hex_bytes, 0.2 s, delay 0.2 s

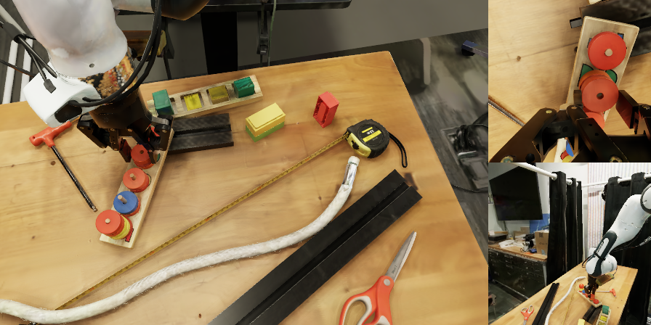R -167 545 293, 4 100 -8, 100 -5 -7, 36. Camera 601, 0 89 46, 100 0 0

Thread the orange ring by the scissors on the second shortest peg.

7FC8007FF7FB81A805FFF
